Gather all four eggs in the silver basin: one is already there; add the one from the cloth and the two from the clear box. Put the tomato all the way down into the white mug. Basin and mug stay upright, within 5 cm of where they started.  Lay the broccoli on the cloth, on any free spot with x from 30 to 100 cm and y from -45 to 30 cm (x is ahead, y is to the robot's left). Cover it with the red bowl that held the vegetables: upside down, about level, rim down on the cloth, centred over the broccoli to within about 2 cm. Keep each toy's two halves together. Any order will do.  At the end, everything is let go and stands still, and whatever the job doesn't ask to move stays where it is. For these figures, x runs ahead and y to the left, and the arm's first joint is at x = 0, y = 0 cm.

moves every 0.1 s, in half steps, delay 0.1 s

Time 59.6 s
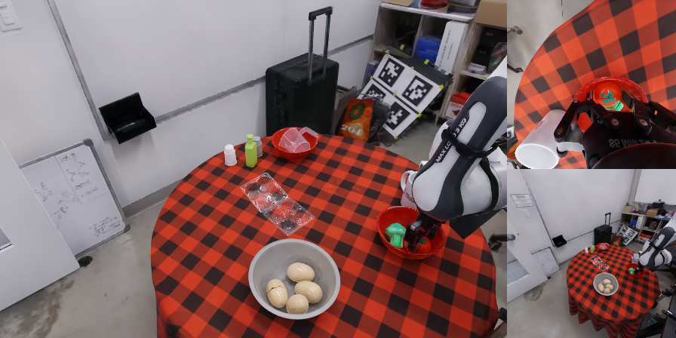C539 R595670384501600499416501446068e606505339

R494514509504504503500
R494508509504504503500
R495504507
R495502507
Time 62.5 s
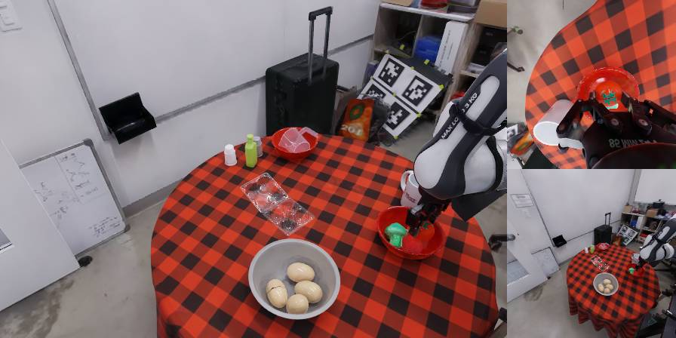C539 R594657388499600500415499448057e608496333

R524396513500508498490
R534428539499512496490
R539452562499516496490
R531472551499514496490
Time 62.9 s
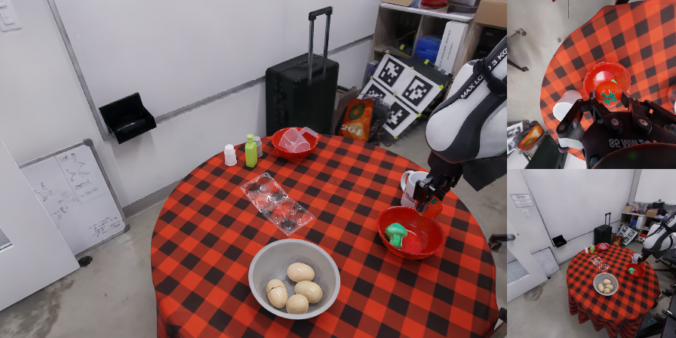C539 R596643392498600500413498451057e612486325

R531484563501514496490
R534494571501516496490
R537500584499520494490
R532504571499516494490
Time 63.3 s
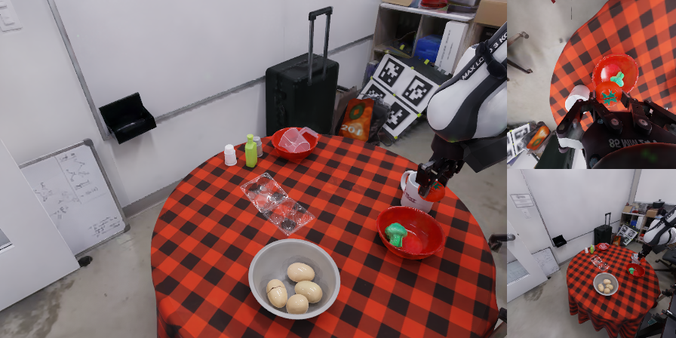C539 R600639401498600500410498456057e614487326

R533506575499518496490
R534506579499518496490
R538506590499520496490
R531504573499518496490
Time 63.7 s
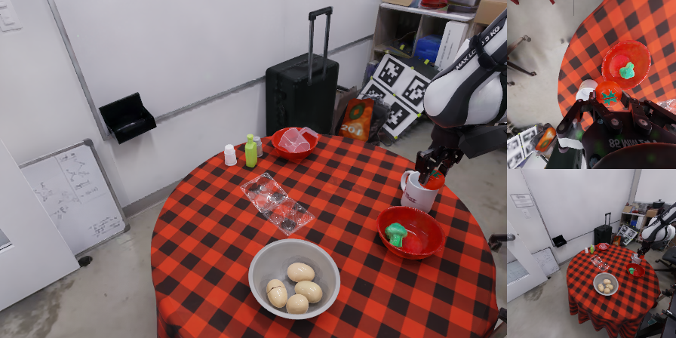C539 R605639411499600500407499463057e614491330

R528522568499516496490
R522534559499514496490
R518542554498514498490
R517544550498514498490
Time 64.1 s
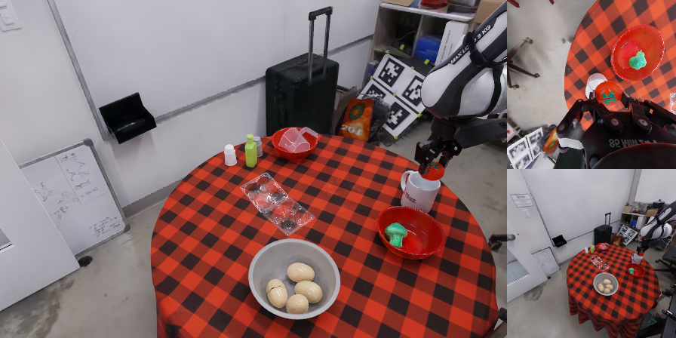C539 R609641421499600500405499468057e615496335

R515534539500512498490
R509530528500510498490
R503526517500508498490
R500524510500506498490
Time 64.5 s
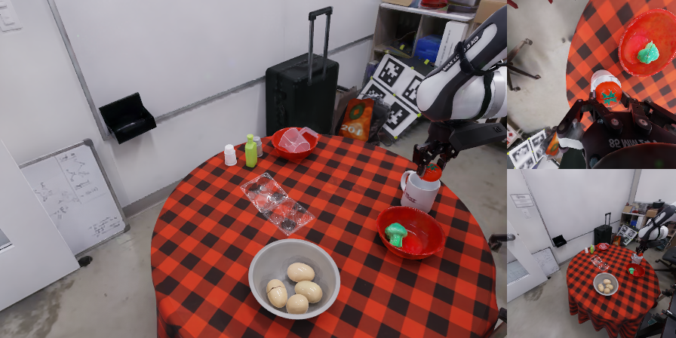C539 R611647425499600500404499471057e614501340

R499522508
R499520508
R499520508
R498520510
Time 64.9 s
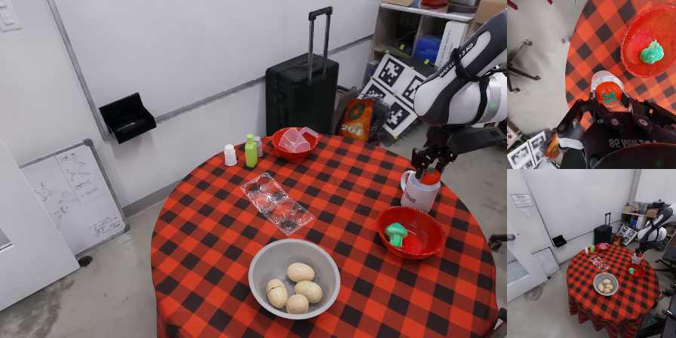C539 R611650425500600499404499471057e614504342

R498516510
R498510510502506498490
R498504510504506499490
R498502510504506499490
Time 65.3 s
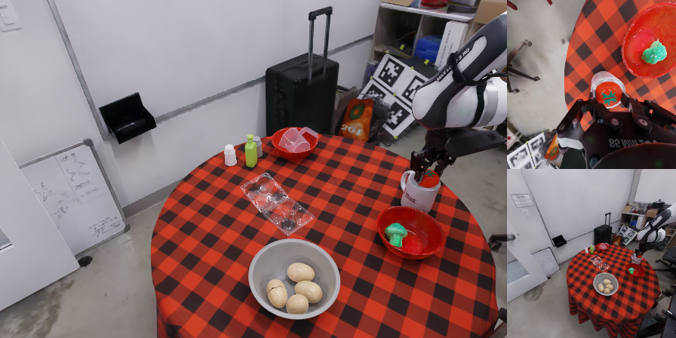C539 R611652425500600498404500471057e614505343

R498500510504504501490
R499500508
R499500506
R499500504
